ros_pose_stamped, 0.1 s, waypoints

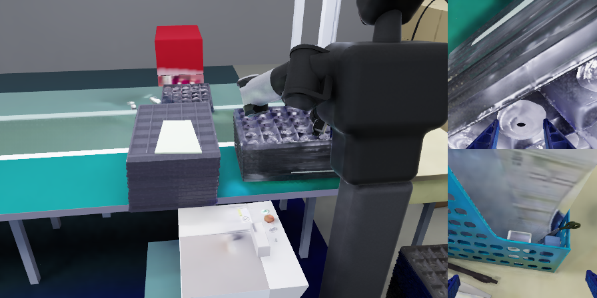R 444 -334 235, 79 19 -58, 26 -97 4, 103. L 280 12 173, 24 -15 -96, 61 79 3, 39. Camera -939 559 813, 87 -11 -48, -13 -99 0
right_pose: {position: {x: 0.4437, y: -0.3341, z: 0.2354}, orientation: {x: -0.881, y: -0.124, z: -0.455, w: 0.041}}
right_gripper: {position: 0.1034}
left_pose: {position: {x: 0.2801, y: 0.0119, z: 0.1728}, orientation: {x: 0.323, y: 0.936, z: -0.031, w: 0.139}}
left_gripper: {position: 0.0391}

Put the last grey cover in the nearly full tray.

left_pose: {position: {x: 0.2802, y: 0.0118, z: 0.1729}, orientation: {x: 0.324, y: 0.935, z: -0.031, w: 0.139}}
left_gripper: {position: 0.0281}
